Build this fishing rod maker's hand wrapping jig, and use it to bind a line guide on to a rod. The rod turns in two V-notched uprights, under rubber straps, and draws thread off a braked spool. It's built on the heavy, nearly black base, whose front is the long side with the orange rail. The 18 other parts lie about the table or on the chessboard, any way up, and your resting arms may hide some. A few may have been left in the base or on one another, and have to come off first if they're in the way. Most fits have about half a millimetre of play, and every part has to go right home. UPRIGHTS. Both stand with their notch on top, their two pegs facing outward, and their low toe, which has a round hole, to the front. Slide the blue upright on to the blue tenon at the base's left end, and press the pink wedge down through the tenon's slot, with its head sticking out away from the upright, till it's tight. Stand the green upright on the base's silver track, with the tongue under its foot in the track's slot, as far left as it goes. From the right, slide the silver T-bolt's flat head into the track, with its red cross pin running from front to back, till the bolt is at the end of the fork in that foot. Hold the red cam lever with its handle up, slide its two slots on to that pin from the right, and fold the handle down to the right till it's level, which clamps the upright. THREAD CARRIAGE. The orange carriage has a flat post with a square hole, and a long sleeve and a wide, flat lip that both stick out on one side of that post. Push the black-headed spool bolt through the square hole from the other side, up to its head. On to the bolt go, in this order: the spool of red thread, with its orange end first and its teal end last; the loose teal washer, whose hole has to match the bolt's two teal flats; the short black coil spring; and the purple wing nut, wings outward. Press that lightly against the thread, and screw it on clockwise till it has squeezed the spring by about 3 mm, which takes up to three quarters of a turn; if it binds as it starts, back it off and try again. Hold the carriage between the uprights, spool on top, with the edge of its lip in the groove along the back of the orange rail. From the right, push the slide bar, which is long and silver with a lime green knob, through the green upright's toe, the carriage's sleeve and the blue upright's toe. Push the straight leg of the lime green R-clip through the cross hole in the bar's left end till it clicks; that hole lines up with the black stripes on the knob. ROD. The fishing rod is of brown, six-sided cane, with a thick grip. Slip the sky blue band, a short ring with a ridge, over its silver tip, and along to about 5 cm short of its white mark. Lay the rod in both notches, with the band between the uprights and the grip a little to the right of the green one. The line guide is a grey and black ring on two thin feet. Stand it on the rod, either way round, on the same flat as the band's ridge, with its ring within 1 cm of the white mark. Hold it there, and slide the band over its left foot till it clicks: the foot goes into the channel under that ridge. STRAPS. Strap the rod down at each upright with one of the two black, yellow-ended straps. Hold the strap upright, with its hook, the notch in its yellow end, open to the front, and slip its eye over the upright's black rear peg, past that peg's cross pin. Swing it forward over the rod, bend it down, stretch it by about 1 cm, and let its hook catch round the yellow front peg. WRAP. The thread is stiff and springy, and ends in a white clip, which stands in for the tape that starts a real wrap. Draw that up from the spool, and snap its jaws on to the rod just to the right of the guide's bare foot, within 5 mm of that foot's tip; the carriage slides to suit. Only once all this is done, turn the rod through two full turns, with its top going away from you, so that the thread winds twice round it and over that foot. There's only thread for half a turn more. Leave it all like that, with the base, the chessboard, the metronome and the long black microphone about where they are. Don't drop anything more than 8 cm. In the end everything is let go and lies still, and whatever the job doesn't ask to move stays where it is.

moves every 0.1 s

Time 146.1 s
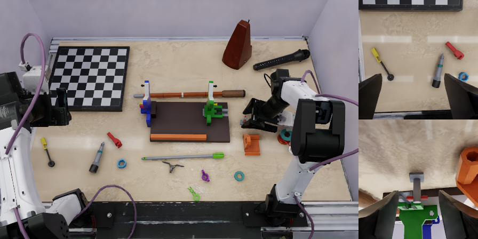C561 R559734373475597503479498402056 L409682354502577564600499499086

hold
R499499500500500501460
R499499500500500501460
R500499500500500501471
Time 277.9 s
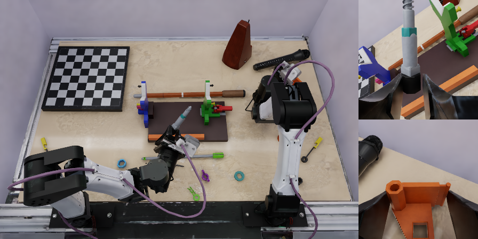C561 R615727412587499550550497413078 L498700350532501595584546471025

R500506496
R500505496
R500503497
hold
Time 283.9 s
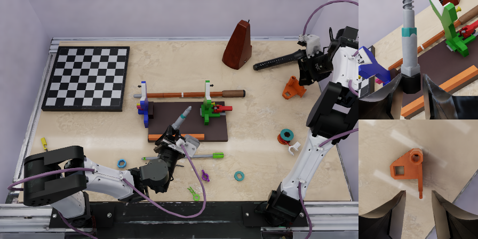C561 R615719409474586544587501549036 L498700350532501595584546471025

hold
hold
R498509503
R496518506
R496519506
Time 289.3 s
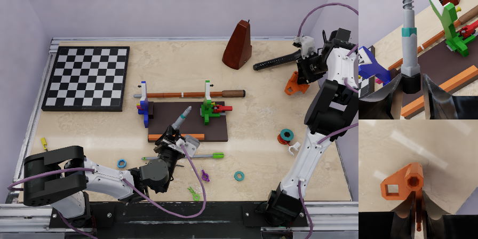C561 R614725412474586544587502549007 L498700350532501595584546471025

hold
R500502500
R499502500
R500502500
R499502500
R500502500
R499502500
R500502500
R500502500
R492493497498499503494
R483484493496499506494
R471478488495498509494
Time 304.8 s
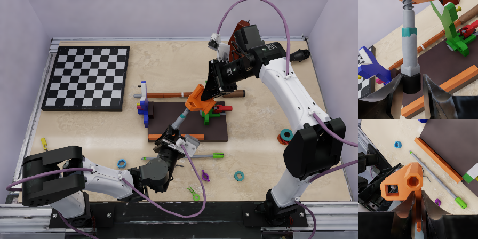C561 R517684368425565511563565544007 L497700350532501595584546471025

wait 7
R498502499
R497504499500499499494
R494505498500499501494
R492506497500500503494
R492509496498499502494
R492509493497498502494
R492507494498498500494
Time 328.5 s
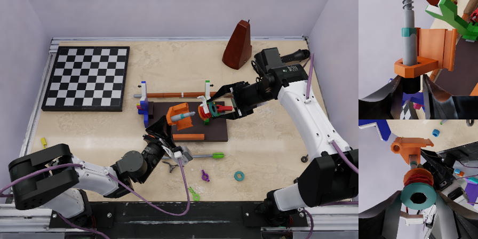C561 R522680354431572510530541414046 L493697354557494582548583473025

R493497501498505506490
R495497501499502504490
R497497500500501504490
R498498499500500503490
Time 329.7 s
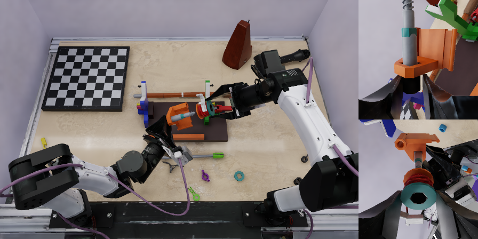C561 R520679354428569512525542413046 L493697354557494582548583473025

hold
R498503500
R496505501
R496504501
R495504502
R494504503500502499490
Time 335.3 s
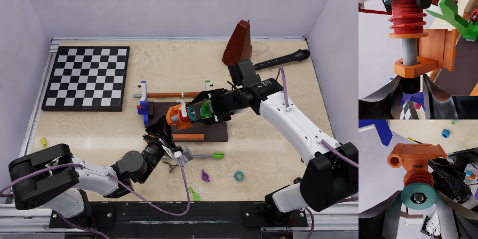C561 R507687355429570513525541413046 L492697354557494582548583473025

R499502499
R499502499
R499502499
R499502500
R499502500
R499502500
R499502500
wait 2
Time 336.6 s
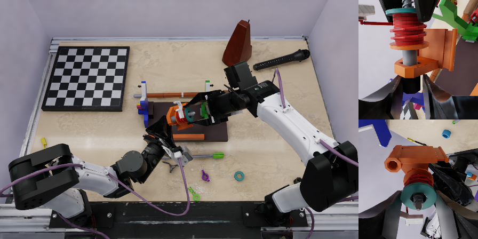C561 R505689354429569513525542413046 L493697354557494582548583473025

R488507500500499502490
R489505500499498501490
R492504500
R493504500499499499490
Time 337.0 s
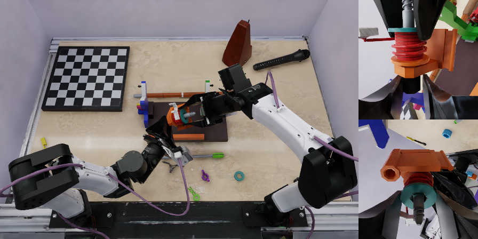C561 R501691354428568511526541413046 L493697354557494582548583472025

R494503500500500497490
R493504501500501496490
R496502501501502497490
R498501501501502499490
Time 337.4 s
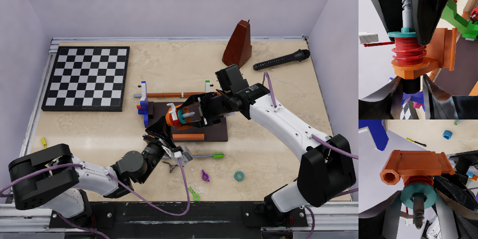C561 R500692355429569512525541412046 L492697354556495582547584473025

L501498500
L501498500
L502498500
L502498500
L502498499
L502498499
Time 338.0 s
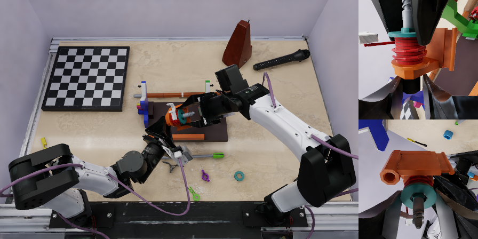C561 R500692355428569512525541412046 L492697354556495583548584473025

L502498499
L502497500
L502497500
L502497500
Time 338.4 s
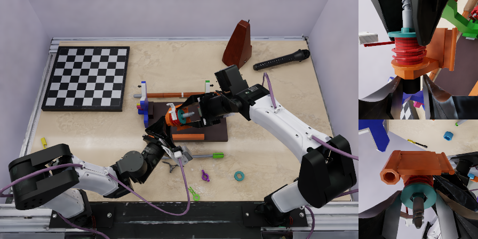C561 R500692355429569513524541412046 L492697354556495583547584473025

L502497499
L502498499
L502497499
R499499501500499500524 L502497500
R500500500500499500524 L502498500
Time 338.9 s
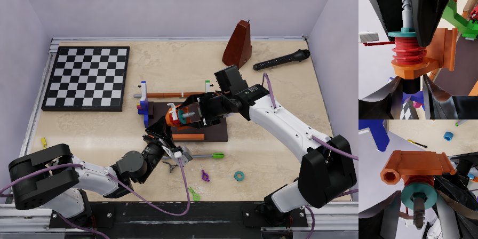C561 R500692355429569513524541412048 L492697354556495582547584473025

R500499500500499500520 L501498500
R503500503 L498498502
R503500503 L496499502500497500490
R502500502 L496499502500497500490
R502500502 L496499502500497500490
R505494501 L496499503500497500490
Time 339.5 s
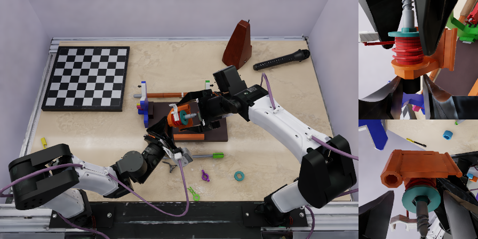C561 R499692354429569513525542413069 L493697354559495581547584472025

R509487500 L497499502
R514476498 L498499501
R517464497
R517458494
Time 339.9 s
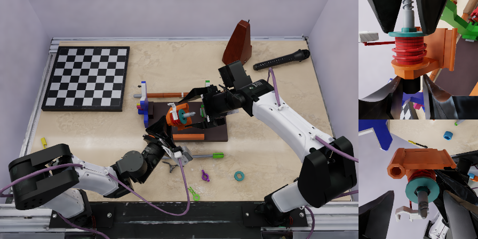C561 R503688356430571513524540412069 L493697354557494582548584473025

R517458490501498502500
R520464484500497496500 L502501500494505498490
R523469480499496491500 L503502500489510496490
R529485475498495485500 L505503499485514494490
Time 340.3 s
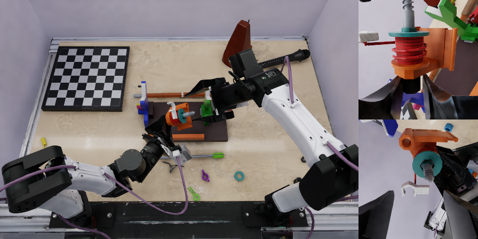C561 R508678354432572513527541413069 L492695355559495581549581469025

R535504471497495481500 L506507499482516494490
R535517470496496481500 L509515497482516497490
R536524470497497481493 L511522495481517499490
R535526470498497482493 L511523494481517499490
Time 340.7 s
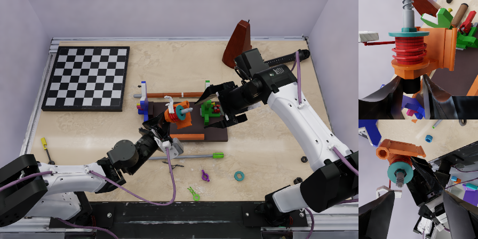C561 R516681348444582509535534413065 L492694355567500574550573454025

R536532470498497482494 L510520494481516498490
R537536470497497482500 L509515494482516496490
R537537471498497483500 L509512494482516495490
R536536472498497483500 L509510493482516495490
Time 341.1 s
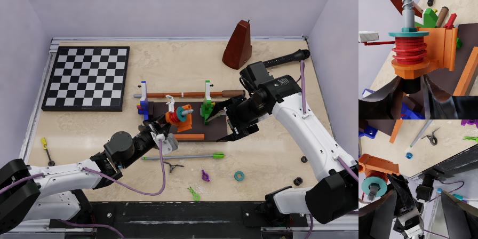C561 R526691341456590507542527413062 L493696355575508565546564439025

R536535473498497483500 L509510493482516495490
R536534473499497483500 L509509491482517495490
R536535474498497483500 L508509491482516495490
R536536473498497483500 L508509491482516495490
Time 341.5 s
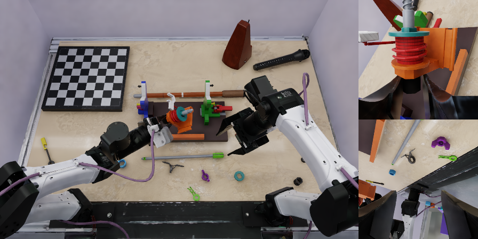C561 R535701334468595505547520414062 L493697356582512555541553426025

R536535474498497482500 L508508490482516494490
R536535475498497482500 L508508490482516494490
R533536478498496482500 L507510491482516495490
R530535481499497483500 L507512491482516496490
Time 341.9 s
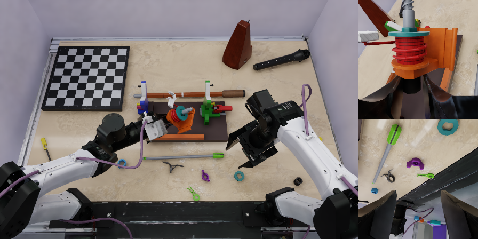C561 R543711327482598502551511415062 L494696355589512544536542417025

R526532485499497485500 L506514491482515497490
R522527488500497487500 L506513490484513497490
R516519493501497490500 L505512490486510498490
R513517494501498491500 L505511490487510498490
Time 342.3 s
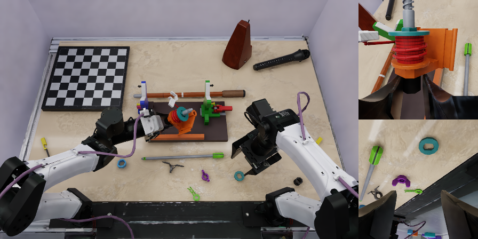C561 R548718325491600501553505415062 L495697354593513535529533410025

R511515495500498492500 L504510493487509499490
R510516494500498492500 L503510495488508499490
R509514494499498493500 L502510495488508499490
R508514494499499493500 L501512494488508499490
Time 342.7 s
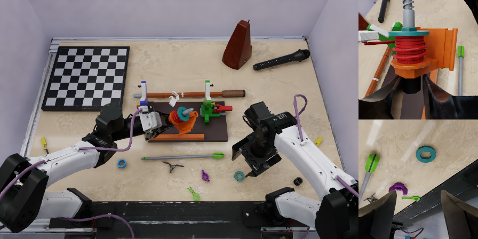C561 R549721324494600502554504416062 L495697354595512530525528407025

R508514494499499493500 L501512494488507499490
R509515493498499493500 L501510494489507499490
R509513493498500493500 L502508494490506499490
R508510494498500494500 L502507495492505499490
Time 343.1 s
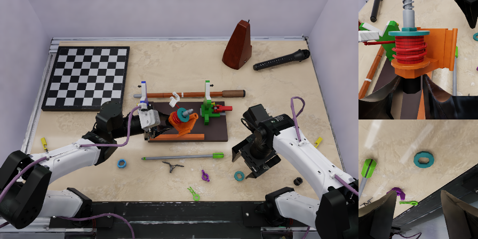C561 R550724324497600502556503417062 L496697354596513524521522405025

R507507494498500494500 L501508496493504500490
R506506494498500495500 L500508496493503500490
R507506493498500495500 L500508497494503500490
R507506493498501495500 L500507498495502500490
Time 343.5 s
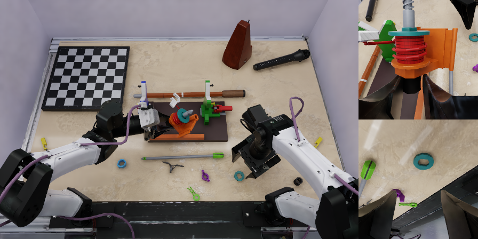C561 R550724324499600502556502417062 L496699353597513522519518404025

R506505494498501496500 L500505498497502500490
R504503496498501497500
R503501497
R501501498
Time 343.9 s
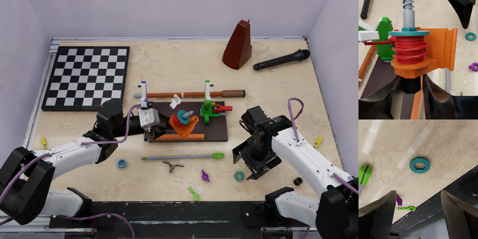C561 R551725324501600502555501417062 L496699352597514520518516403025

hold
hold
hold
hold
R500510499499497501500
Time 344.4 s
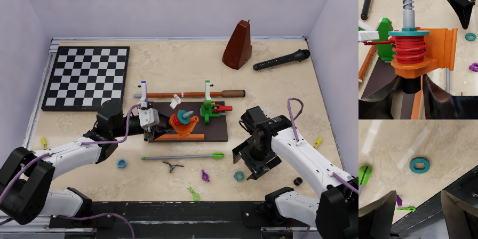C561 R551726323502600501555500417062 L496699352597514520518516403025

R500519499499494501500
R500519500499494501500
R497518504501493503500
R495515509503493504500
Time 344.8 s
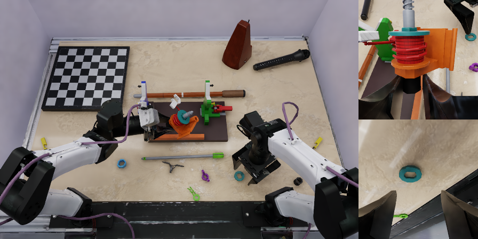C561 R552732321503600497559495419062 L496699352597514520518516403025

R495515508503493504500
R495513507503493504500
R495508507503495504500
R495507507503496504500
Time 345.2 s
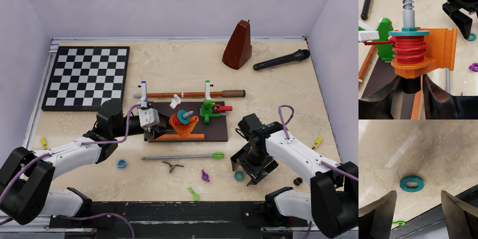C561 R552736321503600497562496422062 L496699352597514520518516403025

R495507507503497504500
R495509505502498504500
R495509505502498504500
R495507506502499504500
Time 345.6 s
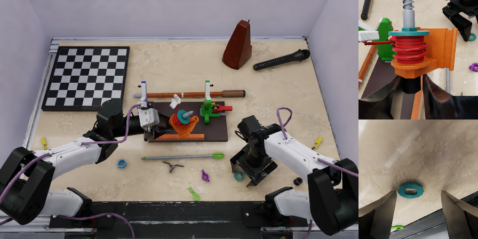C561 R553739321503600497564496423062 L496699352597514520518516403025

R495504506502499504500
R495502506502499504500
R496501505502499503500
R496501505502499503500
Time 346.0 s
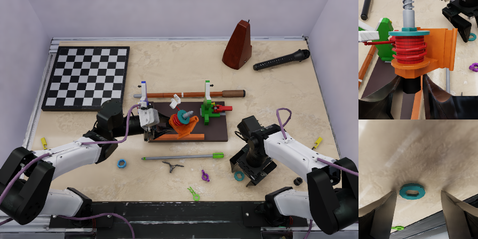C561 R552739321503600498564497423062 L496699352597514520518516403025

R496501505501499503500
R496501505501499503500
R497501504
R497501504
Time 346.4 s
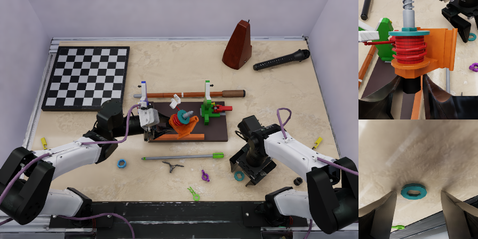C561 R552739322501600498564498423062 L496699352597514520518516403025

R498501503
R498501502
hold
hold
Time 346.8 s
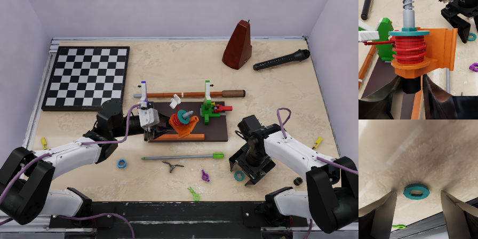C561 R551739322500600498565499424062 L496699353597514520518516403025

hold
R501500500500501500460
R501500500500501500460
R501500499500501499471
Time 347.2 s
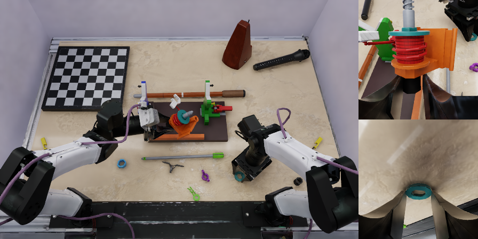C561 R551739322499600499565500424035 L496699353597514520518516403025

R502497500500501499488
R502497500500501499488
R502497499500500499488
R502490500
R502482500
R502475500
R501468502
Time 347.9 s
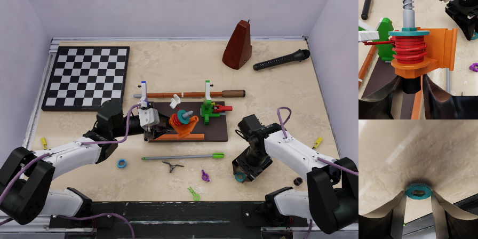C561 R551737322500600498565499424035 L496699353597514520518516403025

R500472504
R501479502
R502487500
R502489500
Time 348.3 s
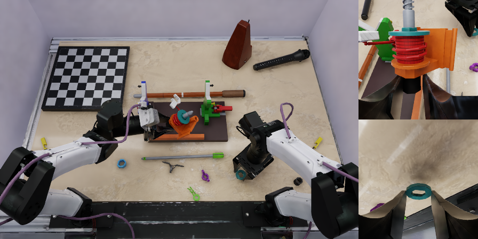C561 R551734322499600498565499424035 L496699353597514520518516403025

R501489502
R501489503
R500490504
R500493503
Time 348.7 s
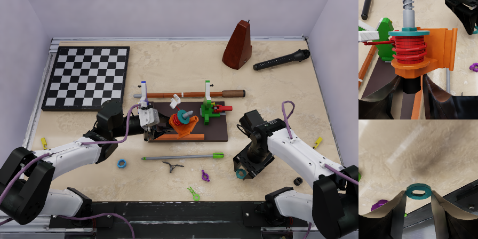C561 R551732323499600499565500424035 L496699353597514520518516403025

R501497501
hold
hold
hold
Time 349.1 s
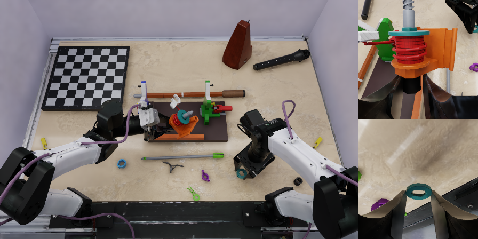C561 R551731322500600499565499424035 L496699353597514520518516403025

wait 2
R496489504502498504490
R492479507503495508490
R481464515504490513490
R471455520504487518490
R463452522503484519490
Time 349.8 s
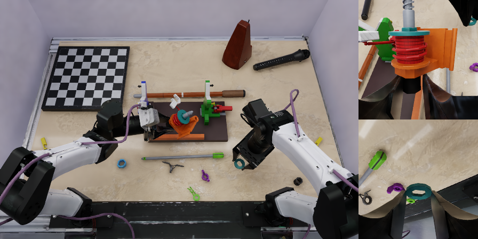C561 R547720329490599506569511429035 L496699353597514520518516403025

R459454521501483520490
R458456521500483519490
R457455521500483519490
R457453521501483519490
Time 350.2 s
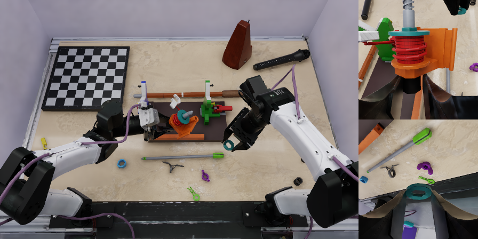C561 R537705339474596509575526439035 L496699353597514520518516403025

R457451520501483520490
R458450519501483520490
R458450519500483520490
R457451518501482520490
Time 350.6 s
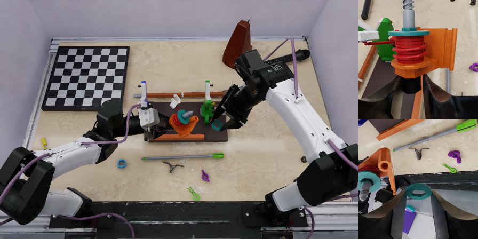C561 R526689349458590509577540450035 L496699353597514520518516403025

R456453517501481521490
R462468509500483519490
R470482502499486516490
R478493496498489512490
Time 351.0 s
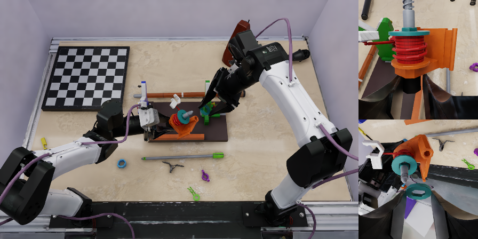C561 R518680354446584506576552460035 L496699353597514520518516403025

R480494497499490511490
R480494499500491511490
R479494501501491511490
R480494502501492510490
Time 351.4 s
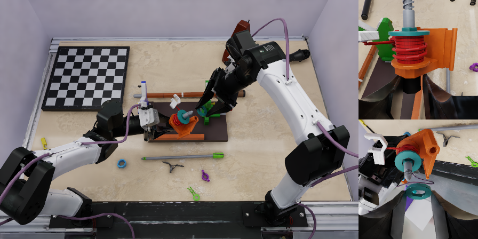C561 R516680353442582502575554463035 L496699353597514520518516403025

R483494503502493509490
R485494504502494508490
R487495503502495508490
R487495503501496507490
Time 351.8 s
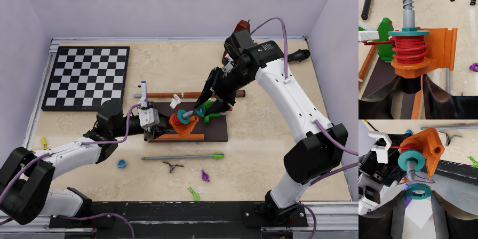C561 R515679353441581501575556465035 L496699353597514520518516403025

R488496502501496507490
R488496502501496507490
R489497502501496506490
R492497501501497504490
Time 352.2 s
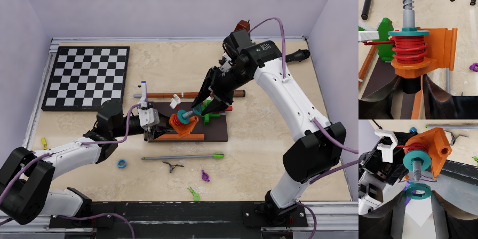C561 R512679354437578500573559467035 L496699353597514520518516403025

R496498501501499503490
R499498501
hold
hold
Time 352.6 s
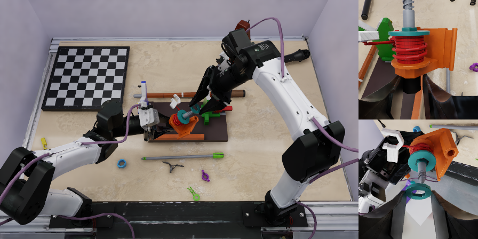C561 R511678354435576500572561468035 L496699353597514520518516403025

R502500499
R502500498
R502501498
R502501498
R502501498
R502501498
R501501498
R500503498
R499506498
R498509500
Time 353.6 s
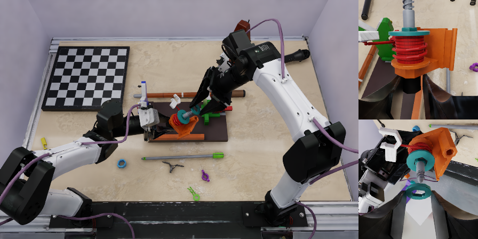C561 R511679354435576500572561468035 L496699353597514520518516403025

R497508501
R497505501
R498503501
R499502501
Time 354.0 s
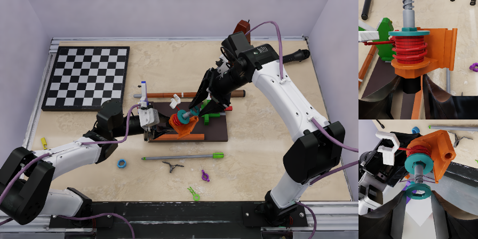C561 R511681354435576500572561468035 L496699353597514520518516403025

hold
hold
hold
R499501499500500498490
R500501498500499498490
